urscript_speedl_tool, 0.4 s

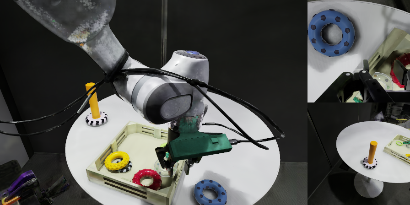R 71 457 414, -1 100 0, -98 -1 -21, 45. Camera 548, 0 48 88, 100 0 0

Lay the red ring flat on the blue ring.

speedl(in_tool([-0.059, 0.114, 0.001, -0.01, 0.02, 0.43]), a=5)
rq_move(125)
